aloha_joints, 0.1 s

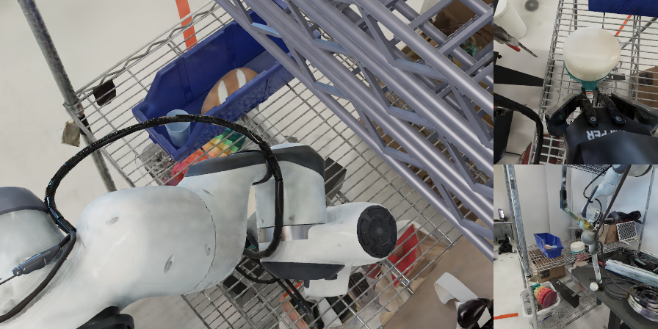R joints -4 52 -3 -91 34 129 48, 648 6 33, -9 42 -90, 98 20 0, 26. Camera 357 -274 1140, 28 35 -89, 79 -61 0
[-0.078, 0.902, -0.044, -1.588, 0.593, 2.246, 0.835, 0.29]

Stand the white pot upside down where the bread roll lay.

[-0.124, 0.927, 0.004, -1.559, 0.637, 2.196, 0.819, 0.00]
